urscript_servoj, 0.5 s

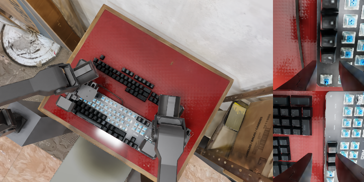R joints 25 99 83 -71 0 113, 295 -171 124, 4 3 -100, -100 -2 -4, 23. L joints -32 97 66 -55 -2 55, 264 151 60, 7 -1 -100, -100 -6 -7, 21. Camera 292 -84 890, 8 6 -99, 53 -85 0
servoj([0.4283, 1.7310, 1.4456, -1.2368, -0.0078, 1.9802]) # right
rq_move(188) # right
servoj([-0.5644, 1.6970, 1.1483, -0.9578, -0.0284, 0.9522]) # left
rq_move(192) # left

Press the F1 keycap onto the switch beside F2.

servoj([-0.3847, 1.6122, 1.3201, -1.2098, -0.0127, 1.1334]) # left
rq_move(189) # left
